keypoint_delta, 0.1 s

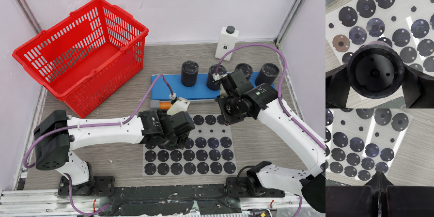R 205 777 395, -13 91 38, 94 0 33, 0. L 13 827 365, 23 80 56, 91 2 -41, 72. Camera 945, -2 87 50, 100 2 0

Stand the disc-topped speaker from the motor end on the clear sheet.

L493518490493490519510494501
